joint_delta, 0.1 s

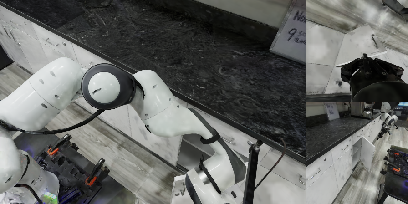R joints -19 68 -50 -100 94 113 -135, 374 -509 -147, 44 17 -88, -32 95 2, 0. Camera 0 -492 790, 53 35 -77, 56 -83 0

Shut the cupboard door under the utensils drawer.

R459553550558537519464500
